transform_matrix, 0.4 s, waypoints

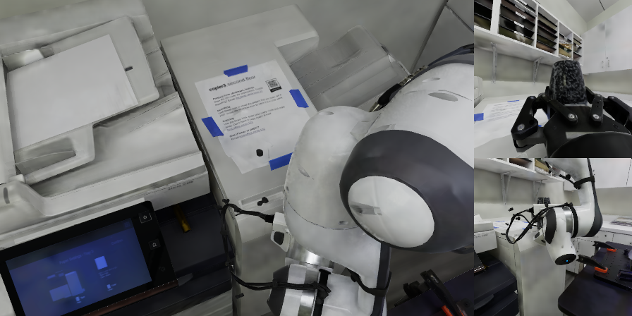R 474 -14 99, 72 -59 37, -65 -76 3, 82. Camera 146 343 785, 48 -23 -85, -43 -90 0
matrix: -0.266 -0.646 0.715 0.474 0.262 -0.762 -0.592 -0.014 0.928 0.030 0.372 0.099; gripper: 0.082

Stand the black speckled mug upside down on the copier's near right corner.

matrix: -0.291 -0.636 0.715 0.478 0.239 -0.771 -0.590 -0.017 0.927 -0.001 0.376 0.096; gripper: 0.041
